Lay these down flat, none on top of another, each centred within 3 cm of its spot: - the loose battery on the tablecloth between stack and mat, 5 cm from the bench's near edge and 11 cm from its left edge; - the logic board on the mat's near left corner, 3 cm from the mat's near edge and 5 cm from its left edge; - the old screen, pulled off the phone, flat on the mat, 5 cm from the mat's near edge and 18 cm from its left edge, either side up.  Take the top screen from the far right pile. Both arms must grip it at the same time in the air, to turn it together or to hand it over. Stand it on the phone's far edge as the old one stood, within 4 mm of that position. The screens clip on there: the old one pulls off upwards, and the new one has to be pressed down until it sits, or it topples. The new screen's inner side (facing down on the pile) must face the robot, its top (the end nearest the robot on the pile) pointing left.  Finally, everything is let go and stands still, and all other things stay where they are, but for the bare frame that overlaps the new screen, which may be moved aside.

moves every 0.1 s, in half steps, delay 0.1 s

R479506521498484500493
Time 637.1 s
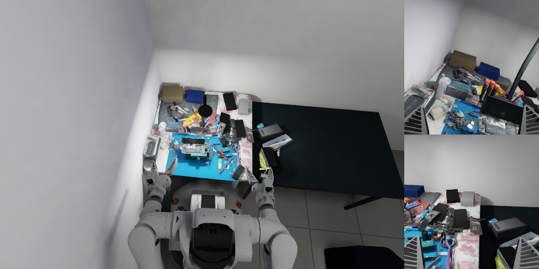C561 R579792361505538592600502494118e550750202 L454788371509535593595468503119e454749207

R457512543496468498493
R465506539498476500495
R465504541500476500492
R453510547496466500492
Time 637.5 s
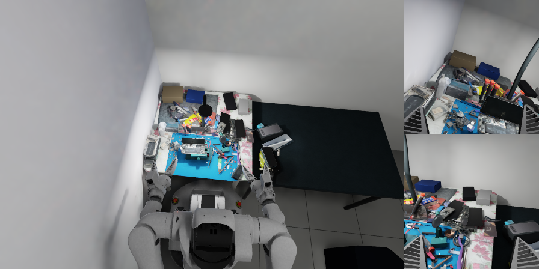C561 R572795367489541591599502512108e558761209 L454788371509535593595468503119e454749207

R467504538498476498500
R467500542500476498492
R453510547496466500492
R469504538498476498495
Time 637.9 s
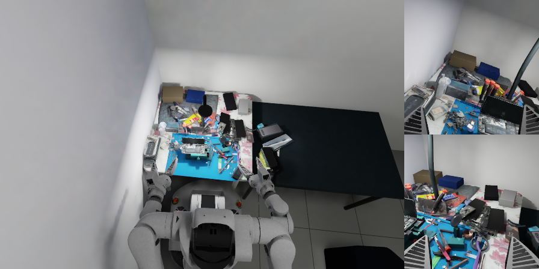C561 R563798375470544585595503532095e571773221 L454788371509535593595468503119e454749207

R471502540500476498492e571534569
R455510545498466498492e589532592
R473506538498476496500
R469502540498476498492
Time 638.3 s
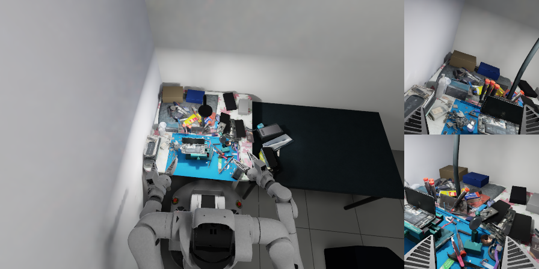C561 R557799382457545578588502547087e586780236 L454788371509535593595468503119e454749207

R451510545496466500492
R473504538498476498500
R475500542500476498492
R455508545496466500492
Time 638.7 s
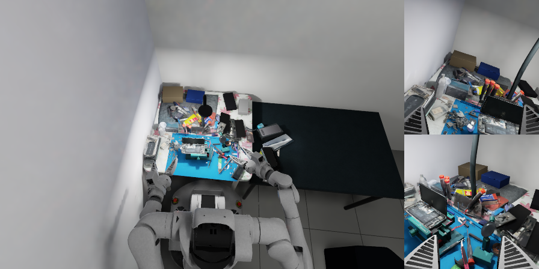C561 R549802388443547567577505563075e596782252 L454788371509535593595468503119e454749207

R475500540500476498500
R479494544502476496492
R455506545498466498492
R479498544500478498500
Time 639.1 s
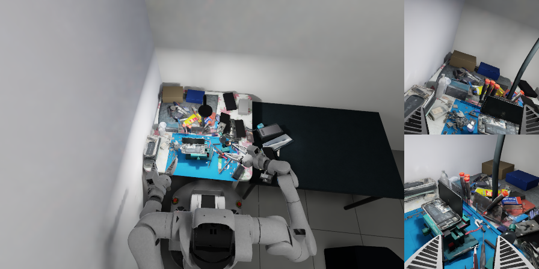C561 R540806395430550551562507579062e603781269 L454788371509535593595468503119e454749207

R483492549502478498493
R459504547498466500492
R483492549502478498495
R486488555502480498492
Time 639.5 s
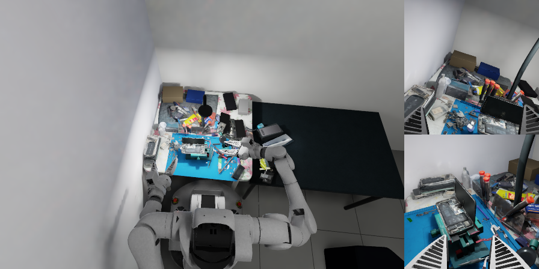C561 R534806402422550538547508588054e605778288 L454788371509535593595468503119e454749207

R463504551498468498492
R479490550502478498500
R482480553504482500492e496458586
R471500540500476498492e486454593
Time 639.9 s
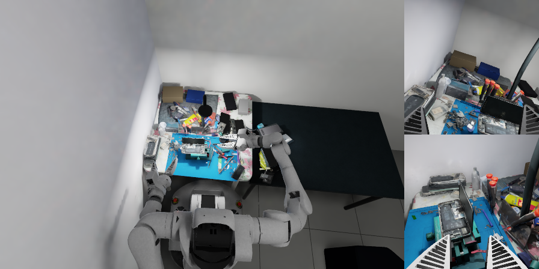C561 R526810407417552521530511595042e602773306 L454788371509535593595468503119e454749207

R484488553502478498500
R489480541504488500500
R484488529502490502492
R483500519500488500492e485464551
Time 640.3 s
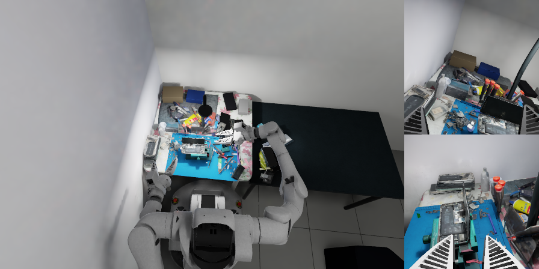C561 R524810414415552511520511597034e598766319 L454788371509535593595468503119e454749207

R481498521500488500495e488458553
R496486532502492500500
R494486524502492500500
R489492515502492500500
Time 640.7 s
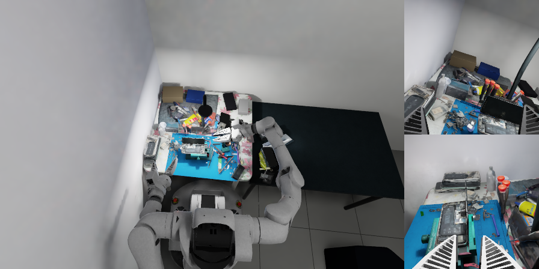C561 R521810417415552505513512598029e595761327 L454788371509535593595468503119e454749207

R491496511502494500500e488474527
R491498511500494500500e490472529
R497490520502496500500
R495486516502496500500
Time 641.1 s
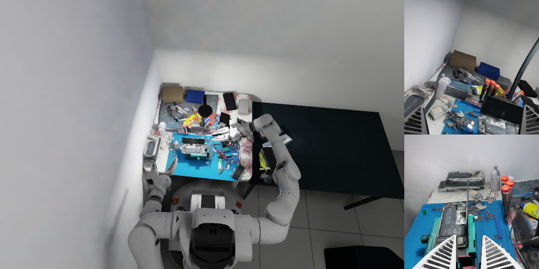C561 R519812417415553501509512599029e592757332 L454788371509535593595468503119e454749207

R495490508
R498490506
R498492502
R498496500
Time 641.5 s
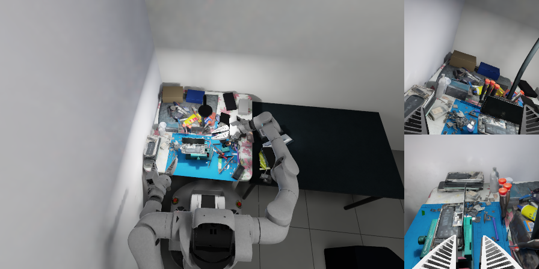C561 R519811419415553500507512599029e590755334 L454788371509535593595468503119e454749207

hold
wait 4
R470504494500500500495
R441510488500500500495
R445516484
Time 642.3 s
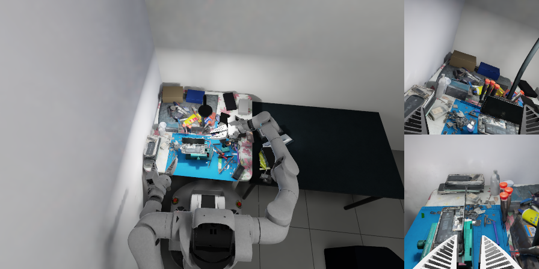C561 R513810418415552500507511599024e590755334 L454788371509535593595468503119e454749207

R455520487
R459520493e504504496
R460520495e502502498
R476502506
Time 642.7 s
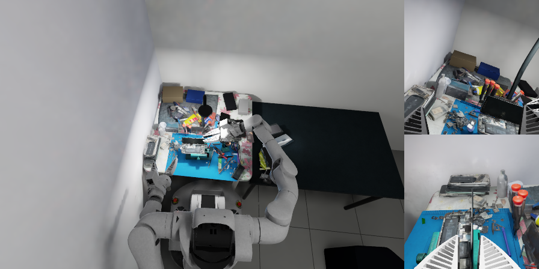C561 R505814416415553499507513599024e590757333 L454788371509535593595468503119e454749207

R480502505
R480508503
R482512503
R486510503e502500500
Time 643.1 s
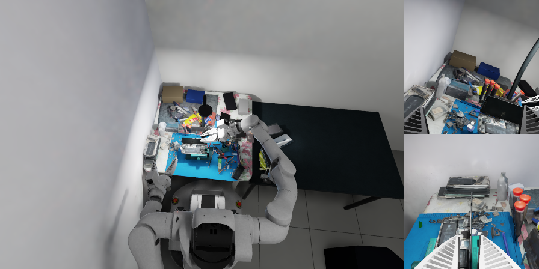C561 R501815416415552500507512599024e588757333 L454788371509535593595468503119e454749207

R490510503e506498500
R493502509
R492502507
R488504503
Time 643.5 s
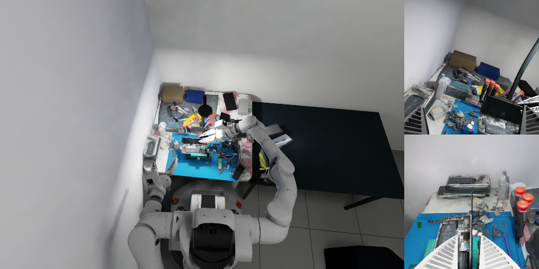C561 R499816416415553500507512599024e588756334 L454788371509535593595468503119e454749207

R492506503
R496506502500502500494
R498504502500502500494
R500504500500502500488
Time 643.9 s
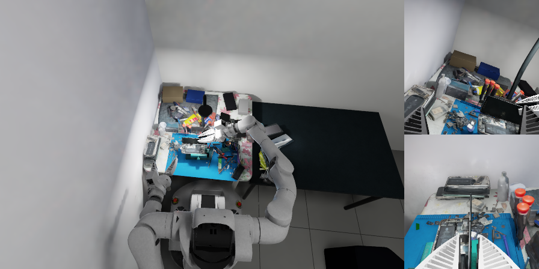C561 R498816416415552500507512599020e587757334 L454788371509535593595468503119e454749207

R502504500500502500490
R502506502500502500492
R502502502500502500495
R500500502500500500495
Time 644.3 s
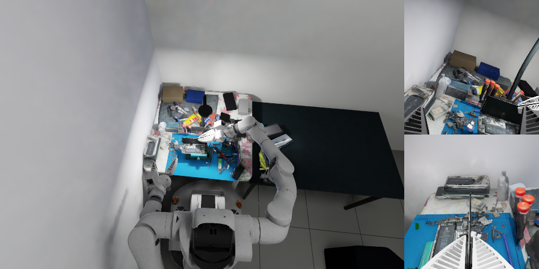C561 R498817416415552501508511599003e588757334 L454788371509535593595468503119e454749207

hold
hold
hold
R500500498500500500504
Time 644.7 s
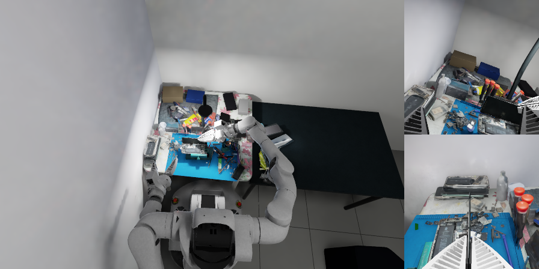C561 R498817417415552501508512599003e587757334 L454788371509535593595468503119e454749207

hold
hold
hold
R500486502
R500470502
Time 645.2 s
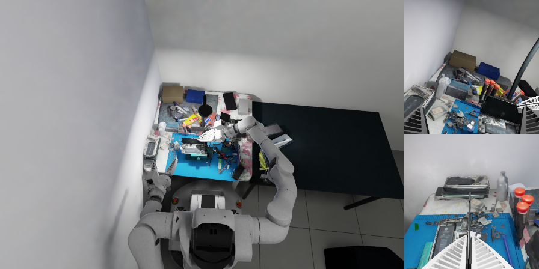C561 R498817416415552500508512599003e590757333 L454788371509535593595468503119e454749207

R499466488508500499500
R500470476518502497500
R502490448526502496500
R503500430532502496500
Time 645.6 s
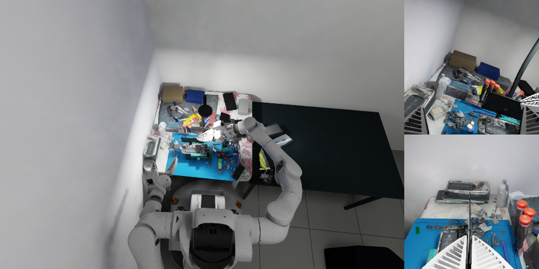C561 R496810412415553507509500600003e599757327 L454788371509535593595468503119e454749207

R508510445522502496500
R508508445522502496500
R504502440530502494500
R500502446522500496500
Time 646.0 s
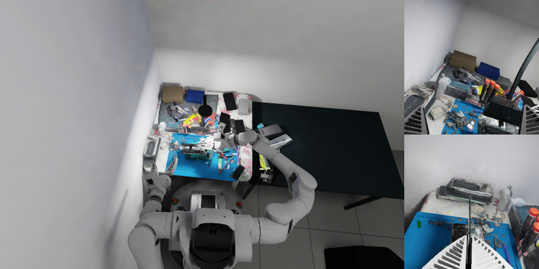C561 R496811402417553517510484598003e612758315 L454788371509535593595468503119e454749207

R502504446522502496500
R500502440532502496500
R498502446522500496500
R500510446522500496500
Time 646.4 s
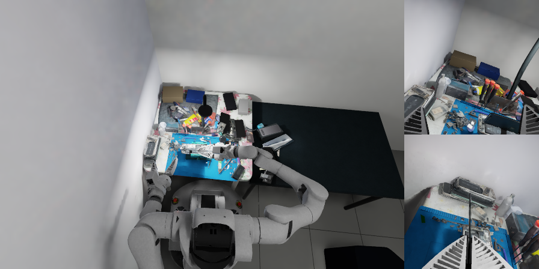C561 R496811390418551528510465593003e621757301 L454788371509535593595468503119e454749207

R500512446532502496500
R498522436536502496500
R498528442536502496500e513508427
R496534448534502496500e503516434
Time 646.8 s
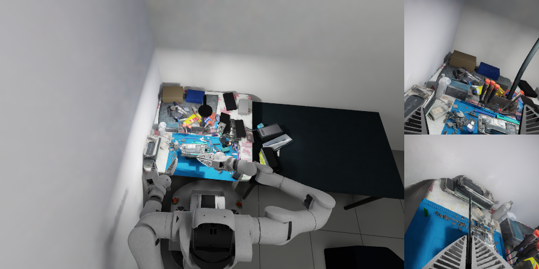C561 R496813382421544542510441580003e626757289 L454788371509535593595468503119e454749207

R495540450532502498500
R495544456534500498500
R495544462536502496500
R496546466534502496500
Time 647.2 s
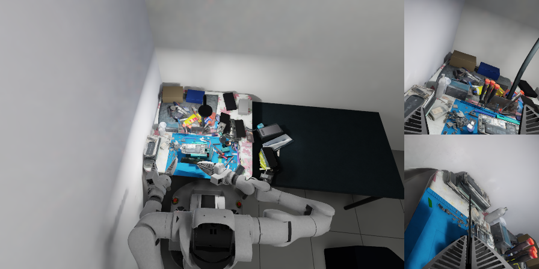C561 R496821375423534554509422562003e625761279 L454788371509535593595468503119e454749207

R496546468532502498500
R496554474528502498500
R494558476524502498500
R495538486514500499500
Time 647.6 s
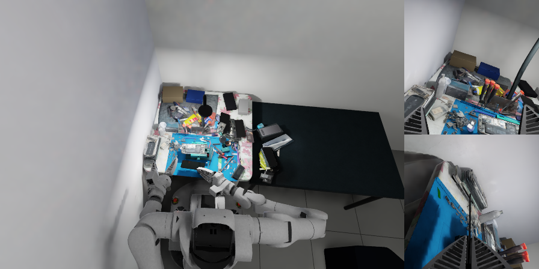C561 R496831371425523562508410544003e621766274 L454788371509535593595468503119e454749207

R496534494
R494530502e480522495
R494528502502500500500e480522495
R494526498
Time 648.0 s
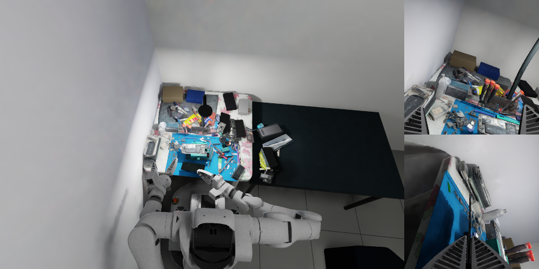C561 R496837371425523562507409542003e617771273 L454788371509535593595468503119e454749207

R496520498
R496514498
R496510498
R496508500
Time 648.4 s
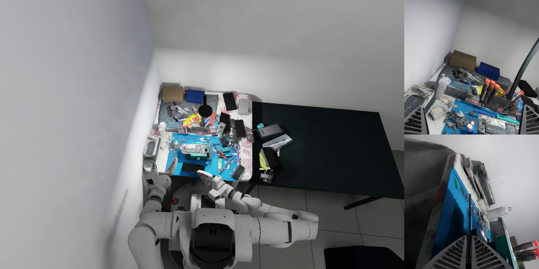C561 R496841371425523563508410542003e615773273 L454788371509535593595468503119e454749207

R496506500
R494506500504498502500
R494506500
R496502500502498500514
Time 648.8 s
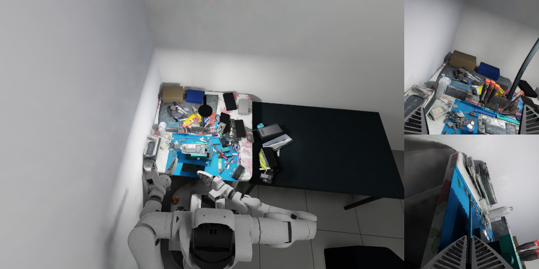C561 R496844372425522563508409541003e614774273 L454788371509535593595468503119e454749207

R496496500502498500509
R496496498502498500506
R496498498
hold
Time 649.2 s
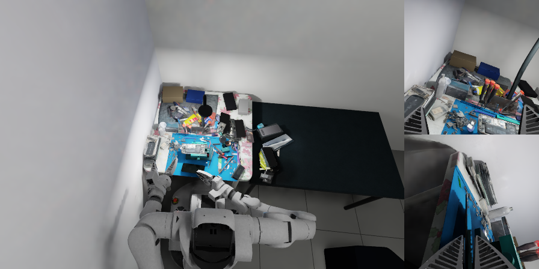C561 R496843372425522562508409541012e613774273 L454788371509535593595468503119e454749207

R498498498
hold
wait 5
R509500483
R516500467
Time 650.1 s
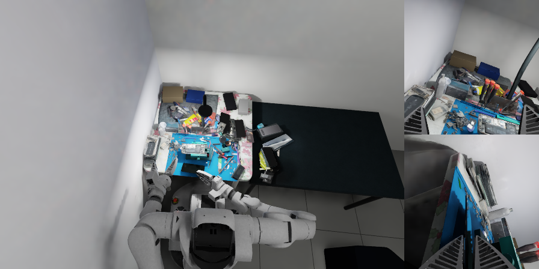C561 R496843371425521562507409540012e615773273 L454788371509535593595468503119e454749207

R525494462493498492500
R532486472491496485500
R539474489486494475500
R544466499484492467500
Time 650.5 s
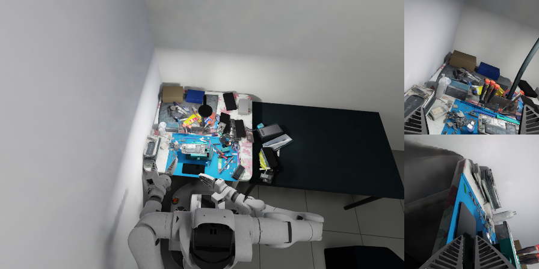C561 R500841364425532557497411546012e621765271 L454788371509535593595468503119e454749207

R549454511486492465500
R549456513486492467500
R552462522484492467500
R554466532484490465500
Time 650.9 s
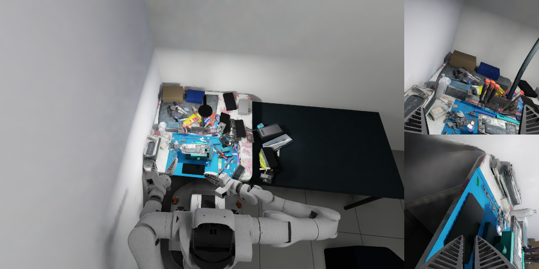C561 R509834365432556547473421555012e629754276 L454788371509535593595468503119e454749207

R557470546486490467500
R556474554488492471500e497496546
R539482543493494480500e492506533
R534494530489494483500
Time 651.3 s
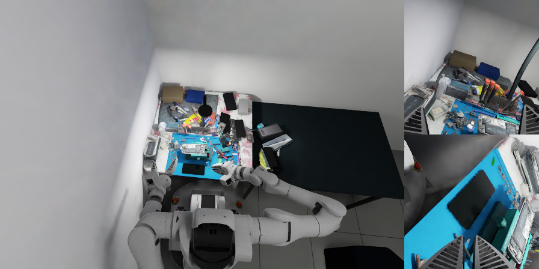C561 R520829374443572538455433559012e631750285 L454788371509535593595468503119e454749207

R543494539486492477500
R537484548491494481500
R534480550491494481500
R543484549488492477500
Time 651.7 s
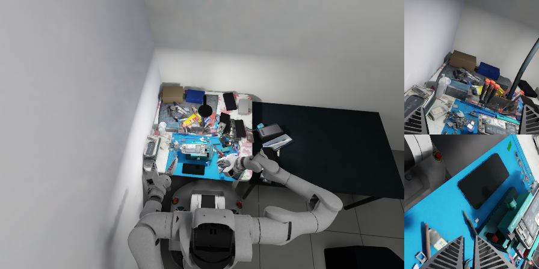C561 R529830381453584528442447562012e627752294 L454788371509535593595468503119e454749207

R533482548493492480500
R533484546491492481500e467506566
R541488545486492477500
R531484544491494483500
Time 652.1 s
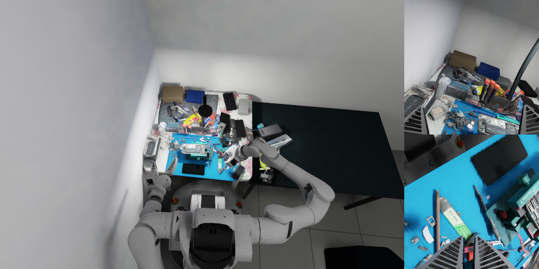C561 R539828390467593519431463562012e621752307 L454788371509535593595468503119e454749207

R529484546493492482500
R541490547490490477500e465466577
R531488544493492482500e474460566
R530476558499492482500
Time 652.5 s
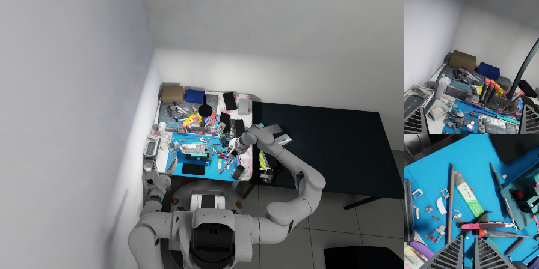C561 R546829396478597512424475560012e615750319 L454788371509535593595468503118e454749207

R536486558498488478500
R525492544499490484500
R526488554503490486505
R532498558505486482505e467462546
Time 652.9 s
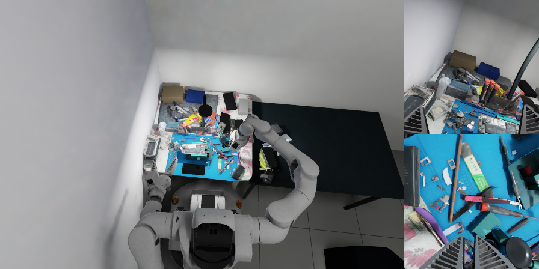C561 R553827407491599510417487555013e609743330 L454788371509535593595468503118e454749207

R521498545503488486500e478462536
R516490557509488487506
R523500565511484485506
R515504543507486489500
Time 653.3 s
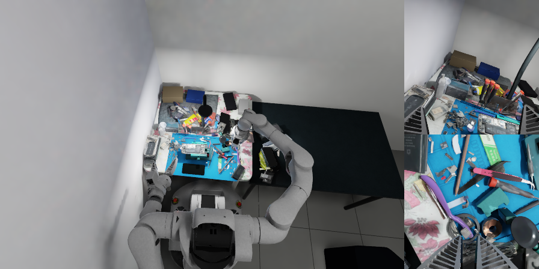C561 R560829418501599514411495546019e604738336 L454788371509535593595468503118e454749207

R511506543509484491507e485474519
R516514557515480489506e485474517
R512496551513486491500
R507506548514486493507
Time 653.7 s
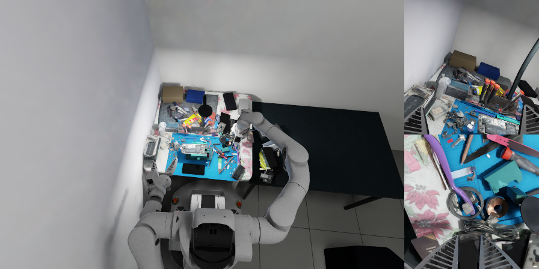C561 R563831426506598521407497536024e601735339 L454788371509535593595468503118e454749207

R512518559518478493507
R507516540512484495505
R505518538512484493508
R510524555519478491508
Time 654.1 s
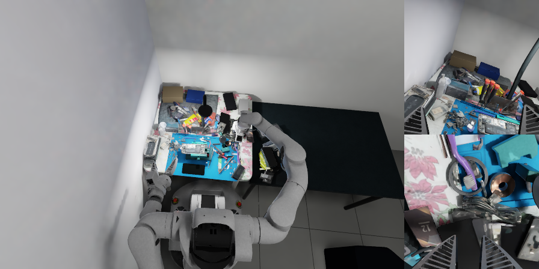C561 R566833438507594534403499523032e599736340 L454788371509535593595468503118e454749207

R505522538514484495505
R504522534512486497508
R509522543516484495507
R509522539514484493505
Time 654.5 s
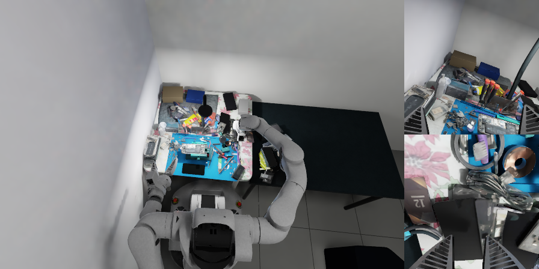C561 R568836446506590544401502511040e599737340 L454788371509535593595468503118e454749207

R501514520508492497500
R499512518506494500508
R502514522508492497507
R505514520508492497505
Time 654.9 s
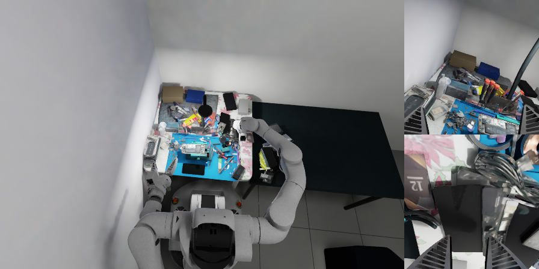C561 R569839452505586550400504504046e598738339 L454788371509535593595468503118e454749207

R501510514506494498500
R503510512504496498500
R501510510504496500500
R499508510504496500500
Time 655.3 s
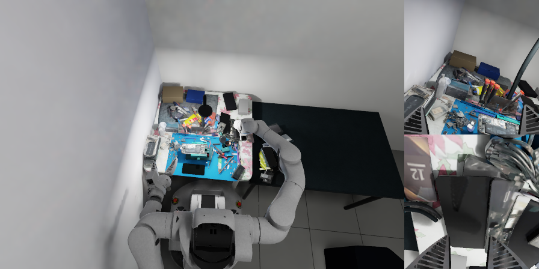C561 R569840456504584555400506499048e598739339 L454788371509535593595468503118e454749207

R501508508502496500500
R501508508502496500500
R500508506502498498500
R498506502
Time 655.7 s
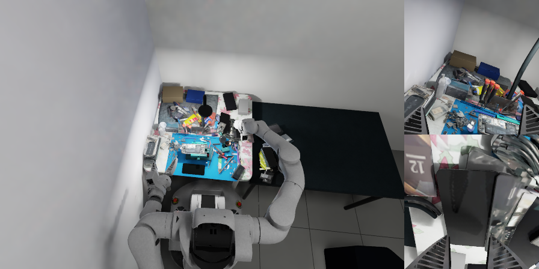C561 R570841458504583556400507497048e597740339 L454788371509535593595468503118e454749207

R498506500
R500506500
R500504498
R498504498
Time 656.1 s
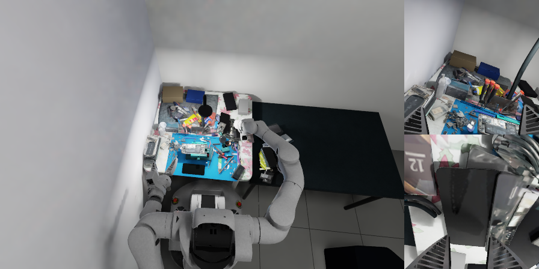C561 R570841458504583556400507497048e597740339 L454788371509535593595468503118e454749207

R500504498
R502504498
hold
hold
